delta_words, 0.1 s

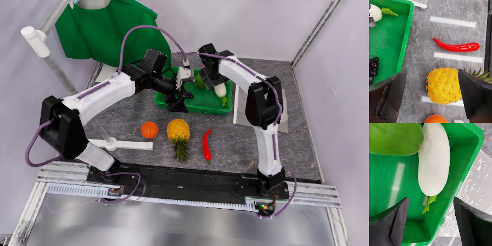R 179 740 628, 21 85 48, 89 -38 27, 66. L 16 624 445, 84 54 1, 5 -7 -100, 75. Camera 837, 2 87 49, 100 -2 0

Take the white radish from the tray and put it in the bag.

R left 2 down 11 away 19 tipaway 4 cw 1 tipright 4 close 1 L left 5 up 40 away 32 tipnear 11 ccw 14 tipright 17 open 1
